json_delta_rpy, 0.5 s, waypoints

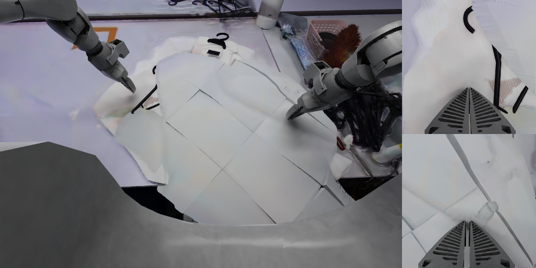R 274 -321 138, 24 5 -97, 21 -98 0, 7. L 454 350 104, 21 -12 -97, -48 -87 0, 0. Base. Head 0 59. Camera -111 26 653, 51 1 -86, 0 -100 -1

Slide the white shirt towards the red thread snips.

{"right": {"position": {"x": 0.0, "y": 0.0, "z": 0.1}}, "left": {"position": {"x": -0.2, "y": -0.4, "z": -8.3}}, "head": {"pan": 0.0, "tilt": -0.1}}
